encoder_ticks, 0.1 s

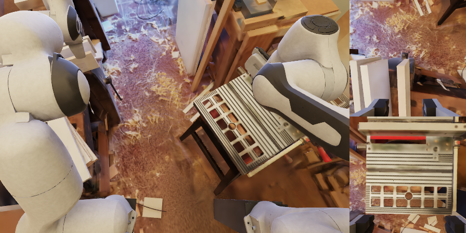R joints 7 -22 5 -146 2 123 113, 400 -215 265, -1 -1 -100, -84 -55 1, 77. L joints 6 33 11 -94 2 132 125, 672 506 147, 5 14 -99, -91 -40 -10, 36. Camera 72 62 852, 37 2 -93, 4 -100 0
2130,1795,2110,392,2074,3450,3330,77,2119,2429,2171,974,2069,3551,3469,36

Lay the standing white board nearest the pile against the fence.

2130,1795,2110,392,2074,3450,3330,78,2115,2462,2175,998,2069,3558,3450,38
